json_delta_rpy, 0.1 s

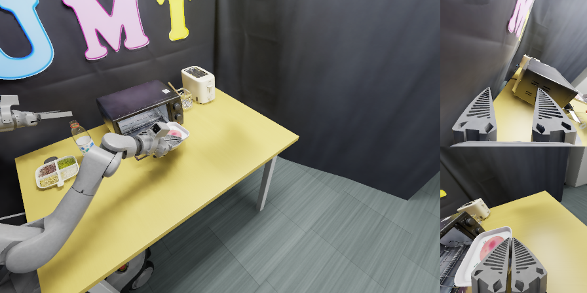R 600 -230 123, 83 13 -54, -8 -94 -34, 4. L 339 273 176, 94 3 -35, 15 -94 31, 119. Camera 184 -827 747, 55 48 -68, 65 -76 0

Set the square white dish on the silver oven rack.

{"right": {"position": {"x": -3.0, "y": 14.5, "z": 0.4}, "rotation": {"roll": -0.1, "pitch": 0.0, "yaw": 0.9}, "grip": 0.00}}
